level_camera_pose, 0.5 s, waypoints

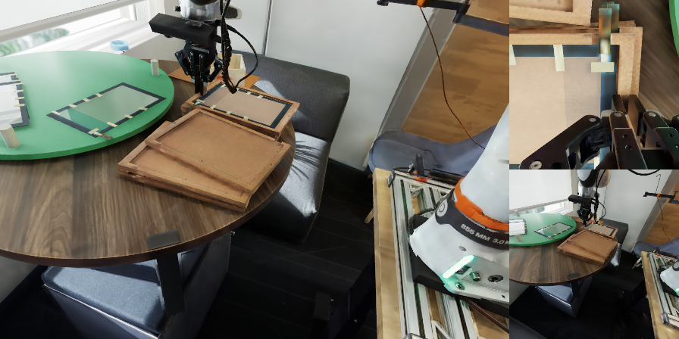R -99 337 697, 1 100 -1, -92 1 39, 12. Camera 391, 8 65 76, 99 -12 0
R475584424501600499408501539012

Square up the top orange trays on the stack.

R481582427500600500410500544000
